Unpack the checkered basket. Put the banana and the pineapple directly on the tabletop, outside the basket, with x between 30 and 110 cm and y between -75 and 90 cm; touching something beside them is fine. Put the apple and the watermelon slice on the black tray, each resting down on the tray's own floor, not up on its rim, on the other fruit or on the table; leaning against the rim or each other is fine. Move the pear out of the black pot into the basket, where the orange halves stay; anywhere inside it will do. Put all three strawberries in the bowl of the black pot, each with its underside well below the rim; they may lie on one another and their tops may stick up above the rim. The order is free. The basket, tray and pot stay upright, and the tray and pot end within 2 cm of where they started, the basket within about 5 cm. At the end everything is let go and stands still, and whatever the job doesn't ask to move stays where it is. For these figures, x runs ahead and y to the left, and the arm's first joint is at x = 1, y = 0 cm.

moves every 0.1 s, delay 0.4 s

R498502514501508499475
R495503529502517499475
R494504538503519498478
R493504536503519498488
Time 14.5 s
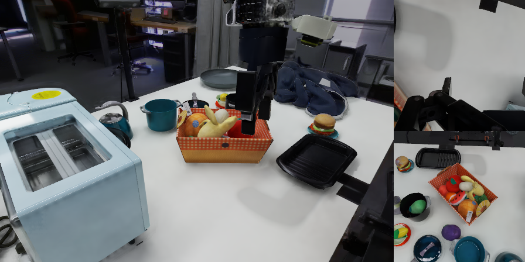C531 R524556340502598481450484415089e612444290

R493503533503519498500
R494503535503519498500
R495504536503519498500
R493504535503519498500
R493504534503519498500
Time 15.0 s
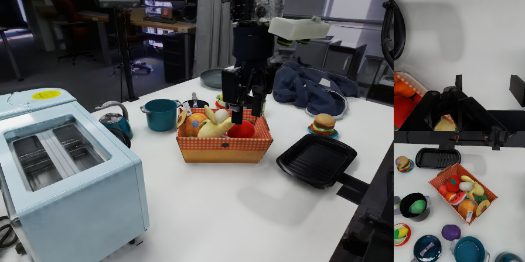C531 R521558356499599485424489436064e607446296

R493503535503519498500
R493503536503519498500
R494503535503519498500
R494503535503519498500
R494503535503519498500
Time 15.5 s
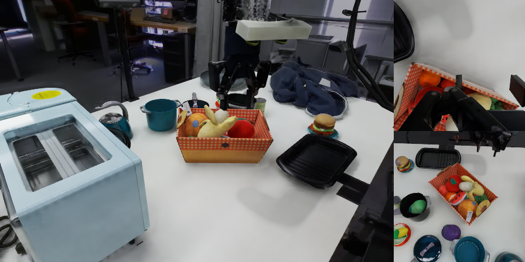C531 R518560374498600491406495466064e600448303

R496502521502511499500
R497502519502509499500
R497501518502511499500
R496501523502512499500
R497502513500506499500
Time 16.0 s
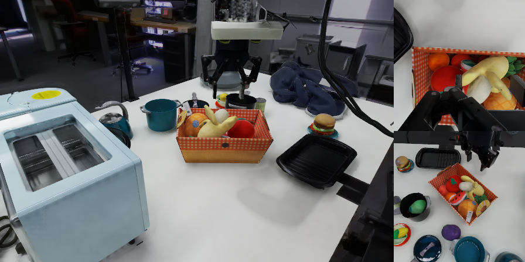C531 R516562391498600496400498497064e593452311

R498500509501505499500
R498499510501506499500
R498501512501506499500
R498502510501505499500
R498500508501504500500
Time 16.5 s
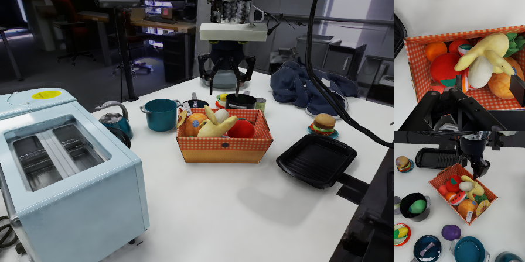C531 R514562398499600498401499513064e589455315

R499499507501504500500
R498501508500504500500
R498502508500504499500
R498500504
hold
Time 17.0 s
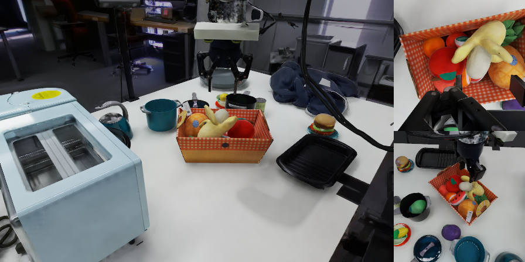C531 R514562402500600500402500522064e588456317

hold
hold
hold
hold
hold
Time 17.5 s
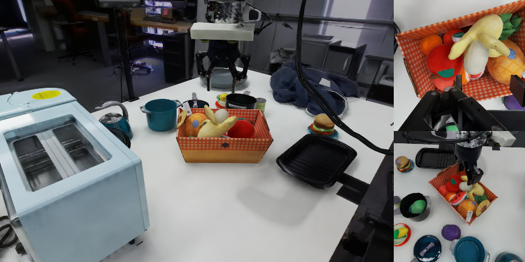C531 R513563404500600500403501525064e586458319

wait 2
R500512499
R501523498
R500532499
R499530501
R498516501
R499513500
R499513500
R499517500
R498514501
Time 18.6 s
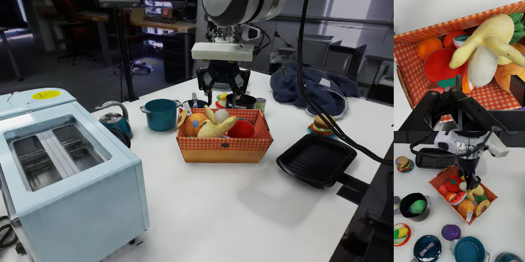C531 R514575404501600500403501525064e584460320

R498509501
R498507500
R498508500
R498509500
R498508501
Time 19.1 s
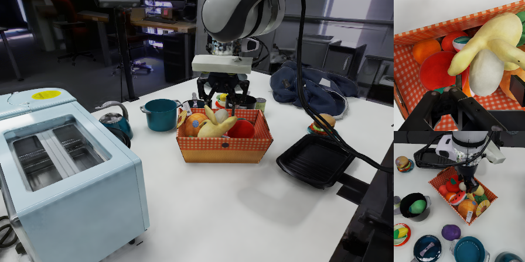C531 R514581404501600500403501525064e582462322

R498507501
R498505501500499501460
R499502500500499501460
R499501500500500501460
R499501500500500501460
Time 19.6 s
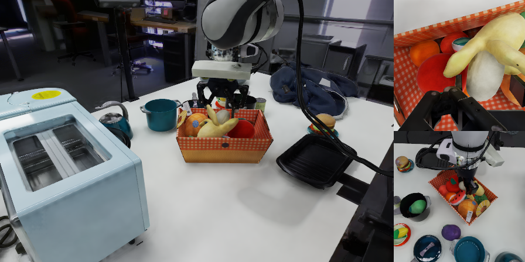C531 R514584404501600500403501525064e581463323

R499500500500500501460
R499501499500500500467
R499500499500500500467
R500500500500500500467
hold
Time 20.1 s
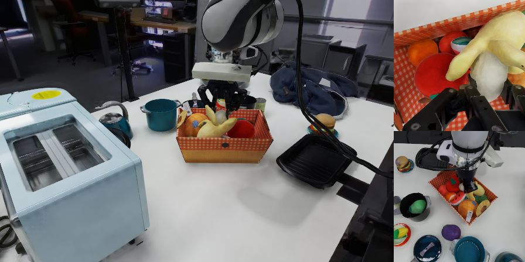C531 R514585404500600500403500525033e581463323

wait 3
R500486500
R500471500
R500460499
R501462499
R501482501
R501497501
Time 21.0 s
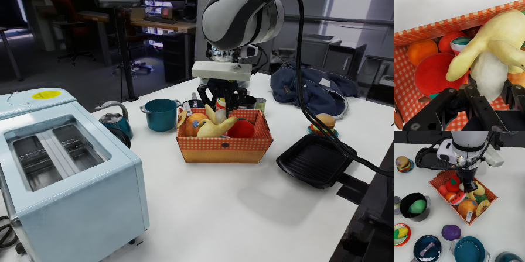C531 R513580404500600501403500524033e582462322

R500504501
R499502501
hold
hold
hold
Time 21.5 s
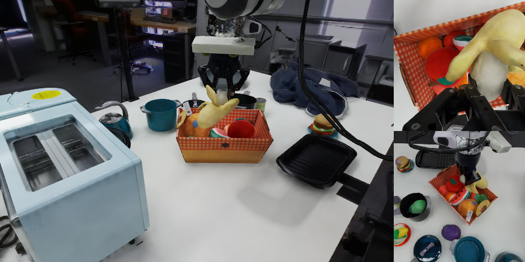C531 R514571403500600500403500524033e586458319

hold
hold
R508493490
R516486479
R523489470500504500490
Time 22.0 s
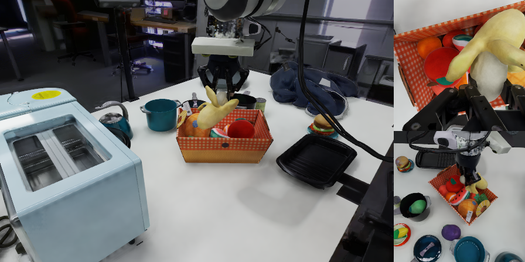C531 R513570404500600500403500525033e587457317

R523498469500508500490
R521509472500507500490
R520508472501506501490
R522505471501506501490
R522506471501505501490
R521508472500505500490
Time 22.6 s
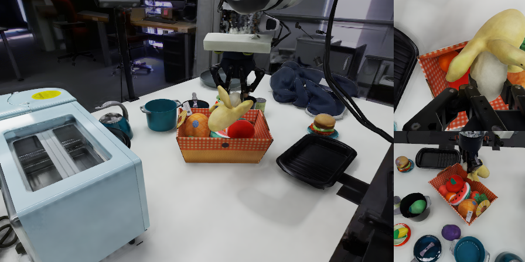C531 R523568391501600499405501532032e595451310

R520509473500505500490
R521509472501506500490
R520511472501506501490
R520514473501506501490
R518516475500507500490
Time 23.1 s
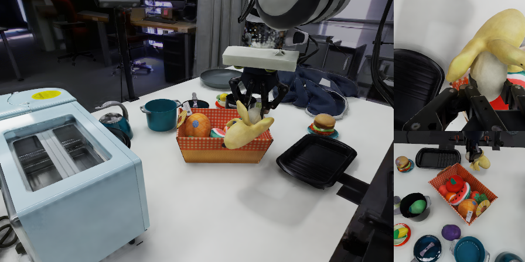C531 R534572376501600499409501542032e604447301

R516521477501506500490
R514524480501505500490
R511527486501505501490
R507525492500504501490
R503522496500503500490
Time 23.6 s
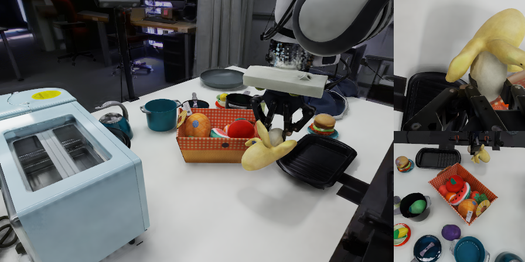C531 R544579363501600499415501552032e610445296

R501512498
R500509499
R500509500
R500513500
R499511501500501501490
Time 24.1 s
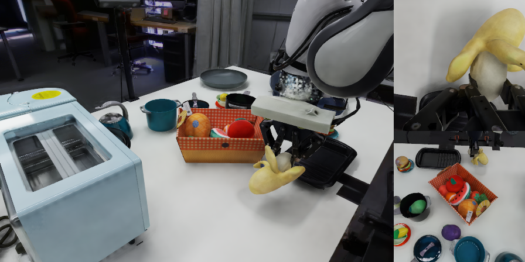C531 R547591358501600500418501558032e608446298

R499508500
R499507500
R500508499
R499508500
R499505500
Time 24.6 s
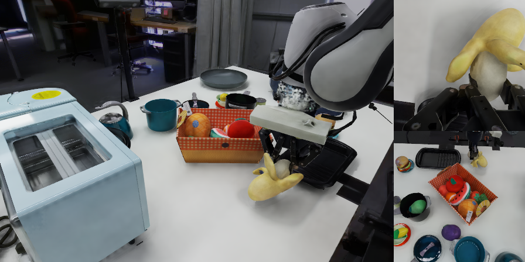C531 R547595358500600500419500558032e604447301

R499502500
R499500500500500500528
R499500499500500500528
R500500499500500500528
R500500499500500500521
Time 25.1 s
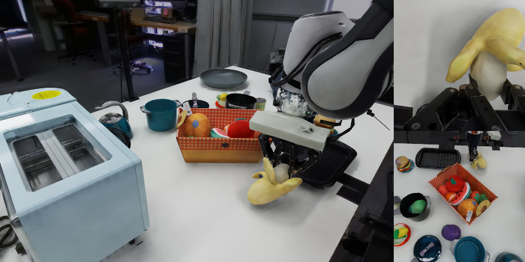C531 R548598358500600500419500558032e602447302

R500500500500500500512
hold
hold
hold
R498481506500501500528
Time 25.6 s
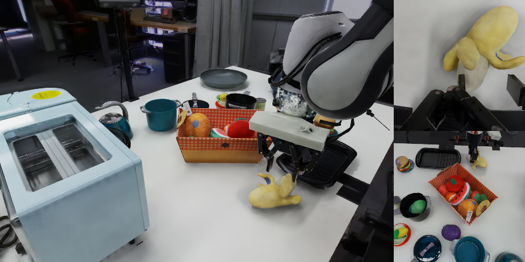C531 R547598358500600500419500558060e602447302

R496461511500500500528
R493460521500500500526
R492477525500500499517
R489495531500500499508
R487495532
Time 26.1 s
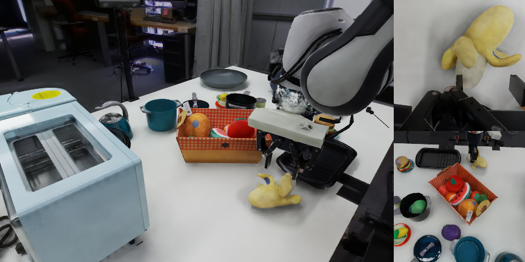C531 R546591361500600500419500559072e603447302

R488489532
R489490530
R488492531499501500500
R488492531
R488490531
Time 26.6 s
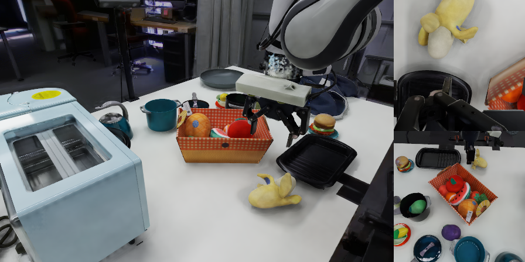C531 R541582375500600501419500559088e603447303

R488491530
R493495518
R494498516
R494497516
R492496520
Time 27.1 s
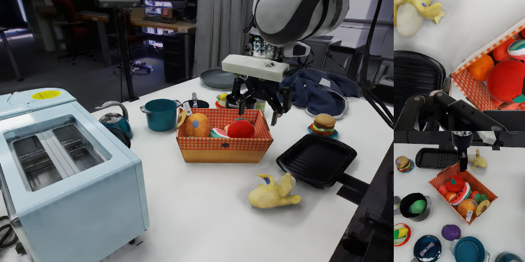C531 R535577391500600500420500560088e598450309

R496499513
R497504508
R497506506
R497507508
R497506507
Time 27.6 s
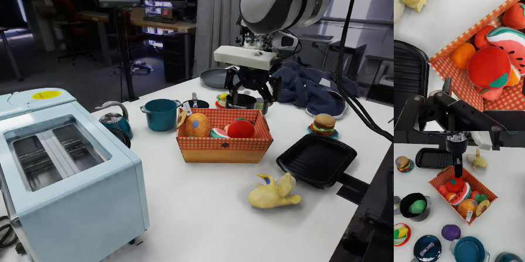C531 R532575399500600500420500560088e594453314

R498505506
R498505506
R498506506
R498504505
R498502502
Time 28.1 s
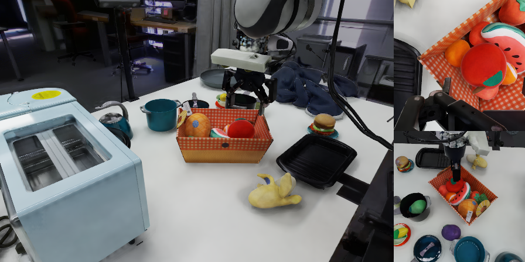C531 R531578402500600500420500560088e591455316

hold
hold
hold
R500514500500501500500
R500526500
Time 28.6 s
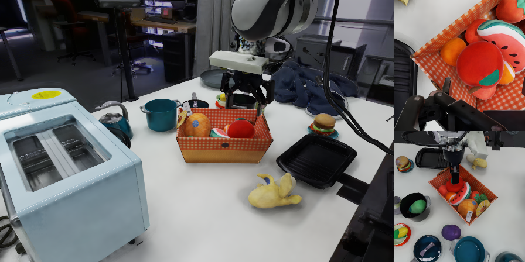C531 R530579403500600500420500560088e590456318

R499524501
R499518501
R499512500
R500517500
R499516501
R499510501
R500506500
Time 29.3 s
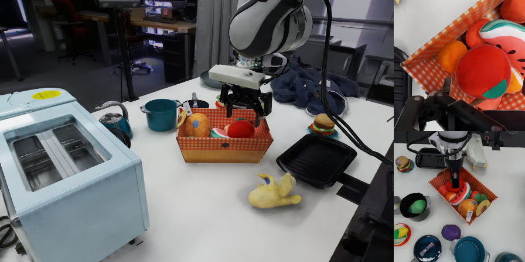C531 R530589403500600500421500561088e587459321

R500508500
R499509500
R499508501
R500507501
R500505501
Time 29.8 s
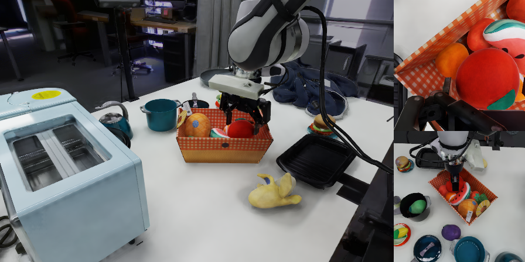C531 R530595403500600500421500561088e585461323

R499503500
hold
R500500501500500500460
R500500501500500500460
R500500500500500500460
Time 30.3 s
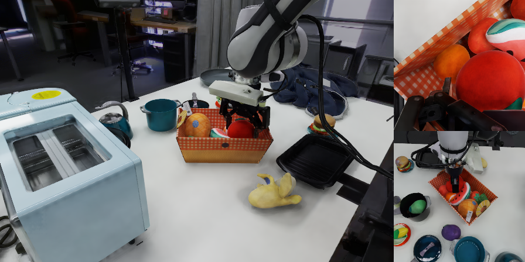C531 R530598403500600500421500561088e583462324

R500501499500500500460
R500501499500500500460
R500501500500500500460
R500501500500500500460
R497478501
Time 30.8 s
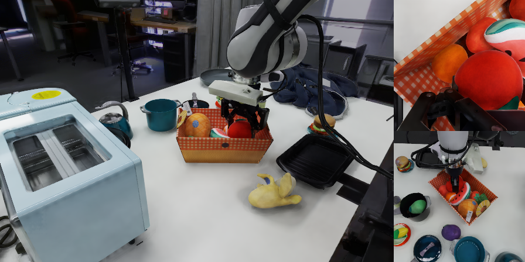C531 R530598403500600500421500561071e583462324

R494454502
R493437501
R495439500
R498471501
R500493501
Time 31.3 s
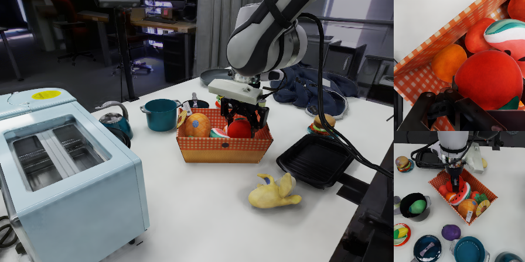C531 R528591404499600500420499561071e585461323

R501505501
hold
R500497500
R501498499
hold
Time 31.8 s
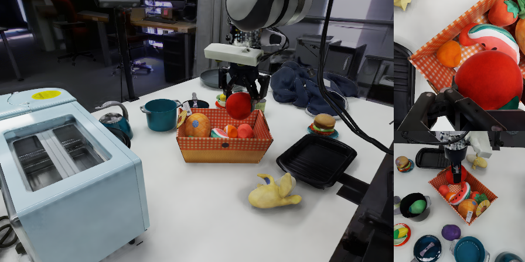C531 R527576404500600500420500561071e590456317

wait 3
R511484499
R522468498500498500490
R533468496500497500490
R534482495499497500490
R534500497500497500490
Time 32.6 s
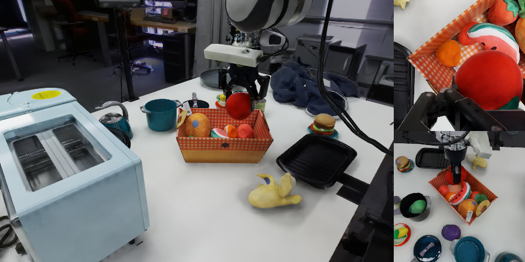C531 R528575404500600500421500561071e591455316

R534499498
R536496496500498501490
R536498495500497500490
R534501497
R534502498500498500490
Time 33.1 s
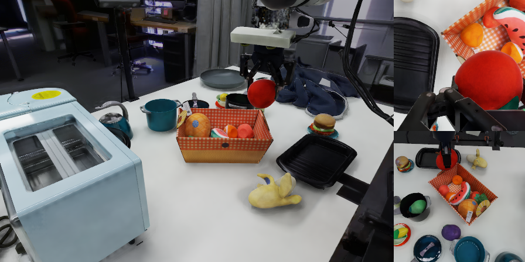C531 R545565403500600500418500557071e601450310

R535500497500497501490
R536499497
R535501496500498500490
R535503497500497500490
R534508498
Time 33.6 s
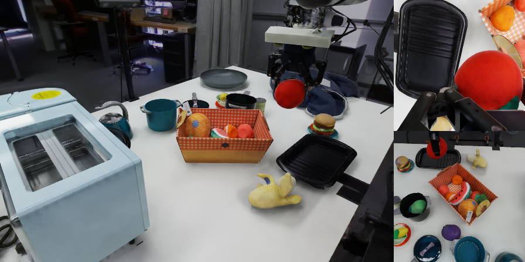C531 R563565401500600500416500554071e609447304

R534511497500498500490
R529518497500497500490
R526521498501497500490
R522528499
R518531499500498500490
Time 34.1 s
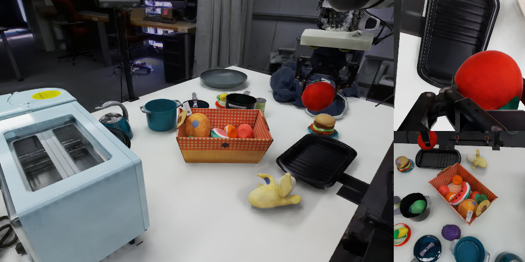C531 R582568400500600499414500551071e615446301

R512534501
R509534502500498501490
R505532501
R503527501
R501521501
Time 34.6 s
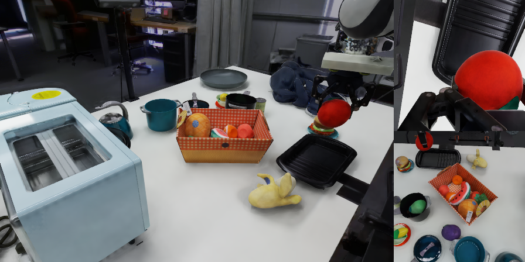C531 R593582398501600500412501548071e614447305

R500512501
R500510501
R499510501
R500513501500499500490
R499511501
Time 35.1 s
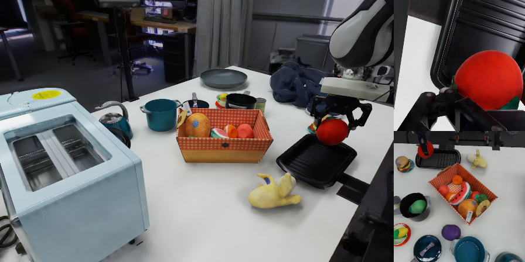C531 R594594398500600500412500547071e608450314

R499507501
R499506501
R500508501
R500509502
R500505502
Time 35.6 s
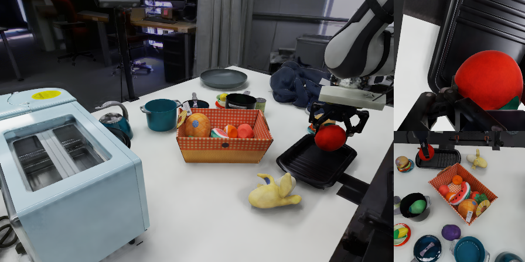C531 R594599398500600500411500546071e605451317

R499502502
R499500501500500501518
R499501500500500501518
R500501500500499500518
R499501500500499500512
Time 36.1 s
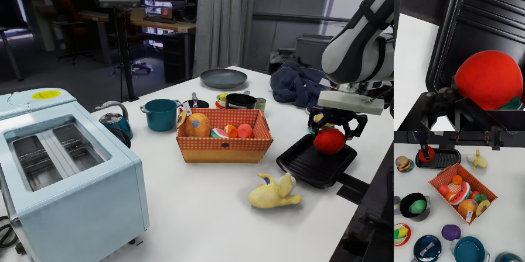C531 R595602399501600500411500546071e604452319

hold
hold
hold
hold
hold
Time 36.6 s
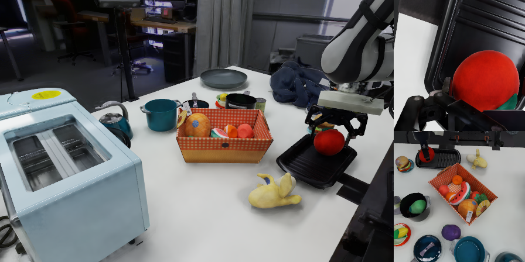C531 R594602399500600500411500546088e605452318

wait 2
R500475500500498500500
R499451500500495500500
R493434498499492500500
R487439496499489500500
R476459499500489499469
R469468501500490499469
R467480501499492499472
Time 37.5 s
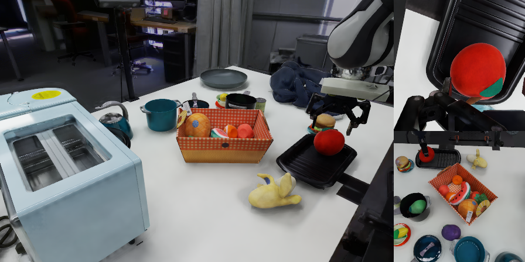C531 R593585399499600500408499539088e609449311

R468487501499493499482
R468496501500495500492
R466501501500495500500
R466503502500495500500
R465504502500495500500
